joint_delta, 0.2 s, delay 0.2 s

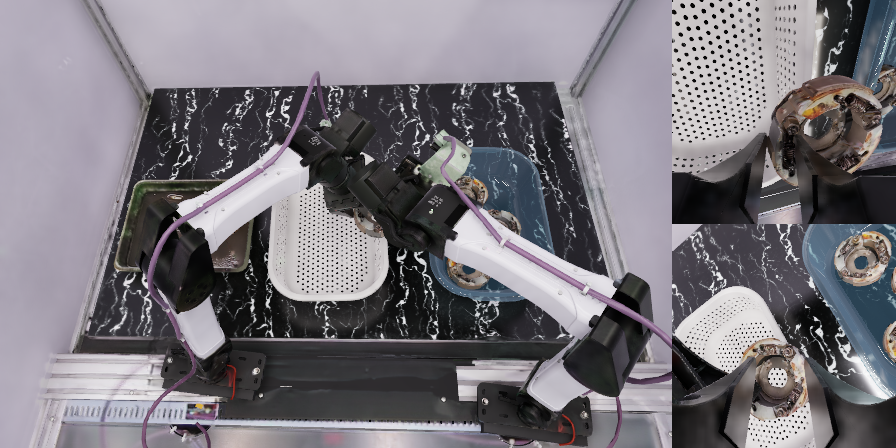R joints 57 93 87 -51 51 73, 301 -35 253, 84 -13 -52, -34 -88 -34, 41. L joints -37 100 88 -55 -1 -46, 301 54 172, 33 -23 -91, 13 -95 28, 25. Camera -161 -2 973, 47 10 -88, 13 -99 -4

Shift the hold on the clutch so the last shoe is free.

R420460447597286180501 L535573647458615735475
